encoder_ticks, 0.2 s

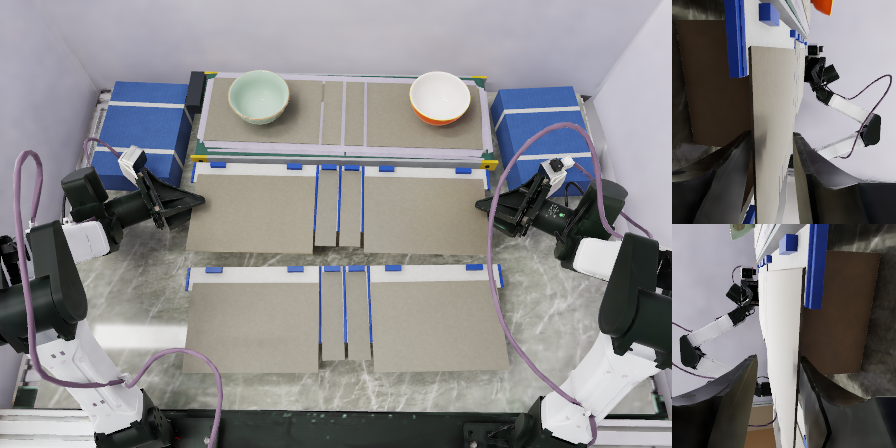R joints -19 118 53 35 -73 53, 407 -265 104, 54 83 -15, 3 -19 -98, 36. L joints 19 119 58 22 75 -47, 411 274 99, 51 -85 -15, 1 -17 98, 35. Camera 6 6 914, 41 1 -91, 2 -100 0
1837,3390,2645,2442,1215,2653,36,2266,3407,2703,2300,2903,1518,35

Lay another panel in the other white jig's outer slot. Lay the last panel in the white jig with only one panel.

1819,3400,2634,2430,1223,2636,48,2275,3415,2711,2272,2898,1560,48
